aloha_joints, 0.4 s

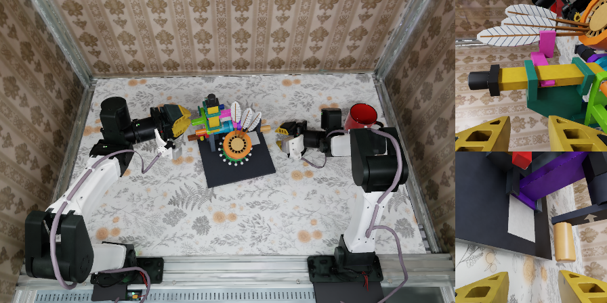R joints -1 116 54 16 -58 -101, 416 -152 58, 35 86 -38, 58 13 81, 36. L joints -10 75 49 11 57 104, 339 123 278, 41 -90 -15, -6 14 -99, 26. Camera -161 0 965, 50 2 -87, 0 -100 -2
[-0.169, 1.312, 0.855, 0.188, 1.002, 1.816, 0.28, -0.012, 2.022, 0.950, 0.287, -1.012, -1.768, 0.38]

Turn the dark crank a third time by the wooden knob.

[-0.169, 1.312, 0.855, 0.188, 1.002, 1.816, 0.28, -0.014, 2.015, 0.984, 0.341, -1.045, -1.764, 0.39]
